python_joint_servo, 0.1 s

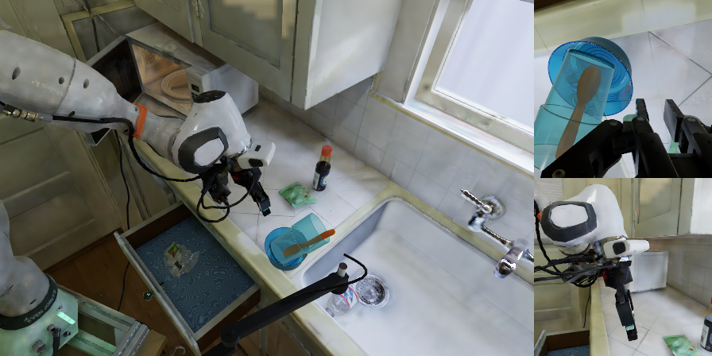R joints -38 4 -5 -129 -24 148 16, 415 -427 120, 4 -34 -94, 65 72 -24, 23. Camera -113 -658 827, 64 27 -72, 40 -92 1
arm.servo_j([-0.657, 0.076, -0.095, -2.256, -0.412, 2.582, 0.271])
arm.gripper.move(0.023)

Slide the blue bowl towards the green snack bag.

arm.servo_j([-0.658, 0.133, -0.101, -2.199, -0.394, 2.553, 0.306])
